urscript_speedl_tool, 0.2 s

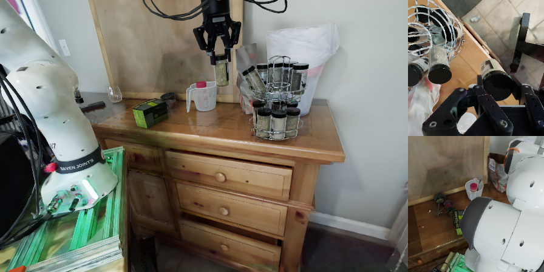R 42 76 622, 4 100 1, -91 4 -41, 45. Camera 347, -4 46 89, 100 9 0

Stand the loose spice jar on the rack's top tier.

speedl(in_tool([0.191, -0.187, -0.030, 0.00, -0.02, 0.76]), a=5)
rq_move(240)
